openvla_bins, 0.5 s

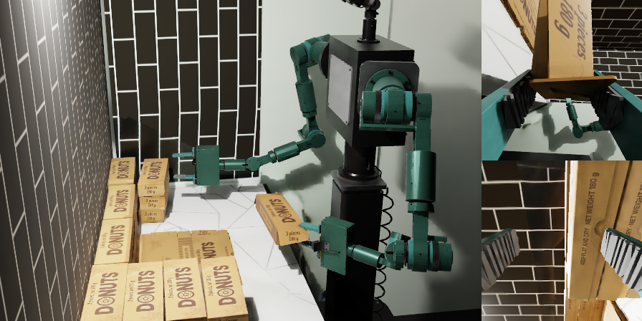R -247 21 2216, -100 2 -5, 0 94 35, 80. L 194 224 1757, -74 -20 65, -3 -94 -33, 50. Camera 954, 0 -94 -34

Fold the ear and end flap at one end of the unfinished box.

128 128 128 128 128 128 255 74 126 108 129 167 146 123
